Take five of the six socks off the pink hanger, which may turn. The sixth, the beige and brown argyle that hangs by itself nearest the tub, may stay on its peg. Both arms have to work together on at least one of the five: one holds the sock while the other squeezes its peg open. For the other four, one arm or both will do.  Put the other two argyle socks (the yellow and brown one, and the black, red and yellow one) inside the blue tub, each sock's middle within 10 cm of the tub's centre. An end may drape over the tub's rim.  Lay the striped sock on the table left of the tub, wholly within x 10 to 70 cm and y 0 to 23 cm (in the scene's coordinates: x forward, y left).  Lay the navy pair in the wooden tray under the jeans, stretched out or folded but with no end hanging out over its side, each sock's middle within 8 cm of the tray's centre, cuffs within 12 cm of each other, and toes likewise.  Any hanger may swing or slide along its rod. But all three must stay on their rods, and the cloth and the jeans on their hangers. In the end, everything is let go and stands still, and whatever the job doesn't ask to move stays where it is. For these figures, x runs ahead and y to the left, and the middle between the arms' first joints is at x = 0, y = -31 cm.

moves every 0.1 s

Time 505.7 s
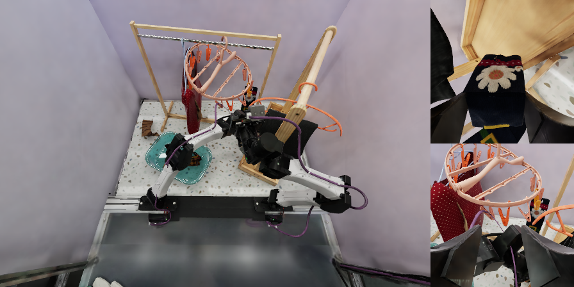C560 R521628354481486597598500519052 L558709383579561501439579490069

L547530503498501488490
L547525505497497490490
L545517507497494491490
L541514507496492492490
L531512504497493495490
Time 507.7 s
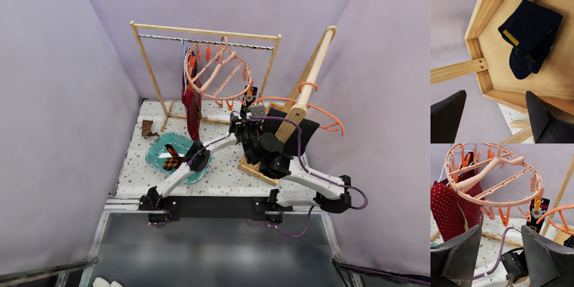C560 R521628354481486597598500519052 L580719391586550513454586477079

L505513494
L502504499
L499497502
L498495503
L498496502
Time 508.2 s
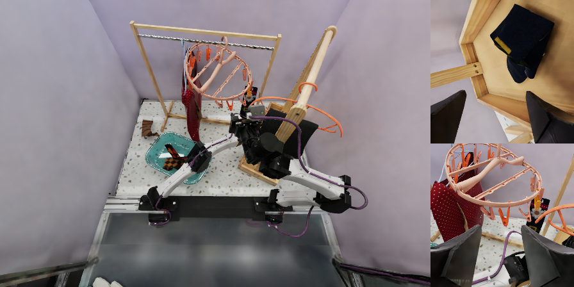C560 R521628354481486597598500519052 L581722390585551513453585476079

L498498502
L498498502
L498498502
L498498501
L499498501
hold
hold
hold
L500498499
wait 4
L494488499499502494500
L489477498499503488500
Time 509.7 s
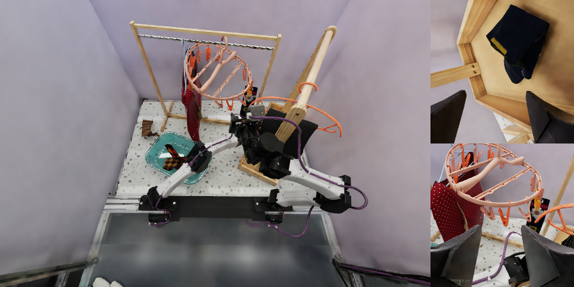C560 R521628354481486597598500519052 L581723389585551512453584475079

L478469494498505483500
L470460496499506480500
L472459499501506480500
L471458500501505480500
L471458498500505481500
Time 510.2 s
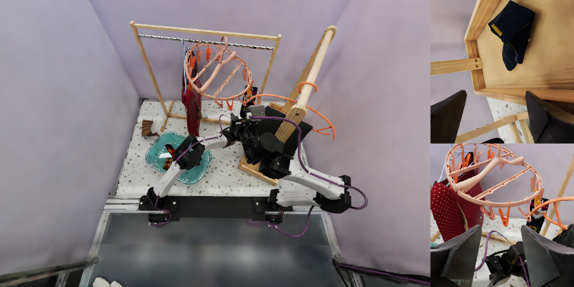C560 R521628354481486597598500519052 L568720387591541507462588472079

L471460494499505482500
L469457495498503482500
L467456497496501483500
L463460497494499484500
L476466498496500488500
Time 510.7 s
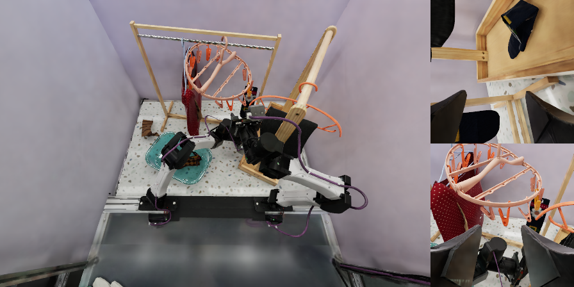C560 R521628354481486597598500519052 L551712386596528505476590464079

L476468494494498488508
L475470488492496488508
L470475484489495490506
L469469482487493489500
L469464484487490488500
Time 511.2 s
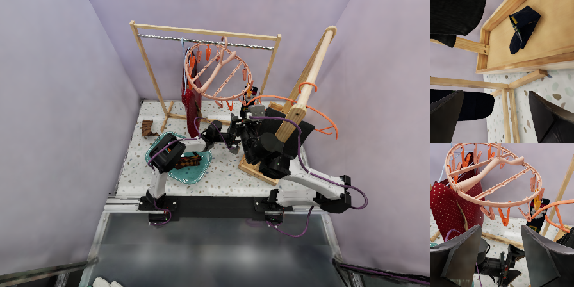C560 R521628354481486597598500519052 L539706380597521508486586451086

L476471486488491489500
L475474486487489489500
L474476487485487489500
L479485490487489492500
L488482501489487489500
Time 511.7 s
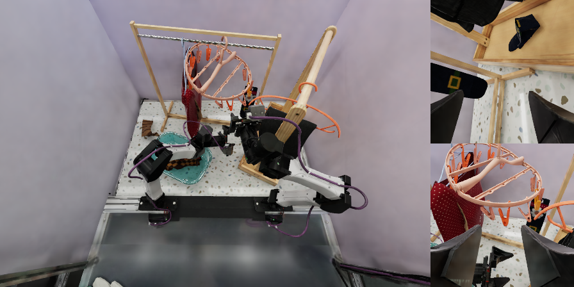C560 R521628354481486597598500519052 L529699373598514517500577436086

L497484513490484487500
L502493520488481485500
L506497524488479484500
L512498527489479482500
L514503530488478482500
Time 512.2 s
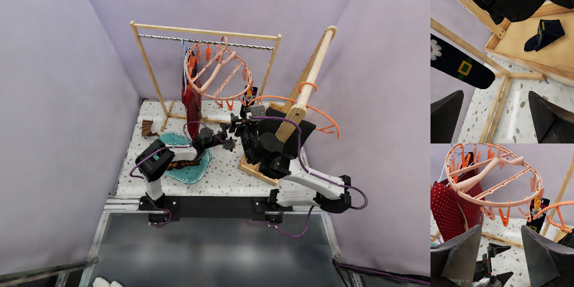C560 R521628354481486597598500519052 L528696379594504534522568430086

L514499533489477481500
L514490534491477480500
L513487533492477479500
L512489533492477479500
L511493532491477479500
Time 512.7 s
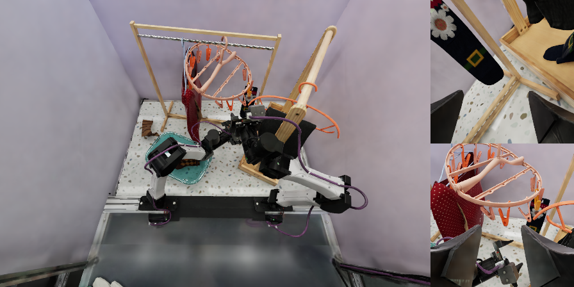C560 R521628354481486597598500519052 L533697390581493558553551432086

L511495531491476480500
L510496531491476480500
L510497530491476480500
L509499530490477480500
L508502529489477481500
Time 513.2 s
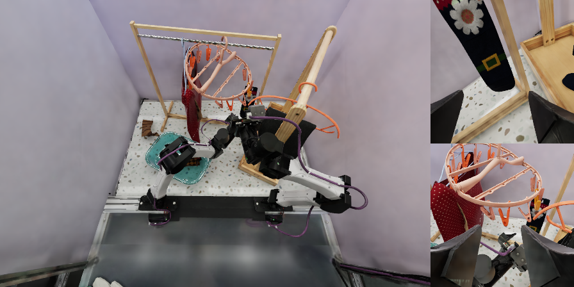C560 R521628354481486597598500519052 L537694400561485578578531445086

L507505527491479481500
L507509524492482483500
L506514520493485486500
L504515513495489491500
L505512510497492492500
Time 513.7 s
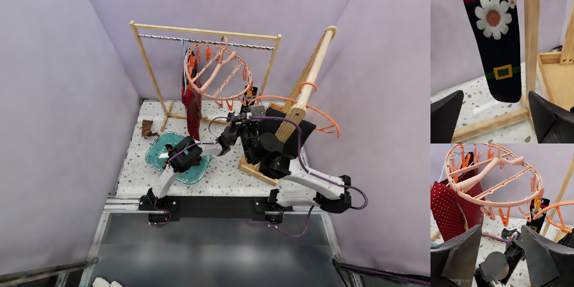C560 R521628354481486597598500519052 L537694408542482589591513460086

L506509508499494492500
L508508509500495491500
L508509509501496491500
L508507509502496491500
L507505508503496490500
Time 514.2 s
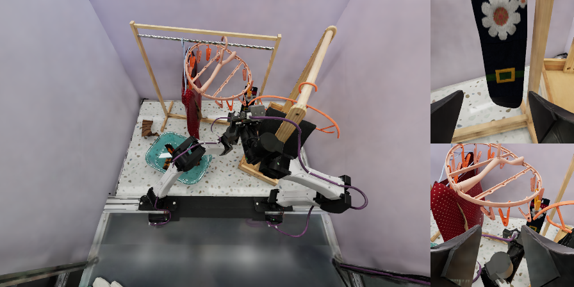C560 R521628354481486597598500519052 L538695412535479591593506465086

L506503506502497492500
L505503503502498494500
L504503501501498496500
L504503501501499497500
L505505500
